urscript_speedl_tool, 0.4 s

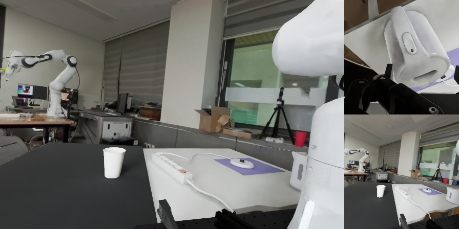R 676 111 683, -17 86 47, -98 -20 1, 88. Camera 311, 0 4 100, 100 -10 0

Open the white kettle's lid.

speedl(in_tool([-0.072, 0.044, 0.036, 0.08, 0.08, 0.69]), a=5)
rq_move(1)
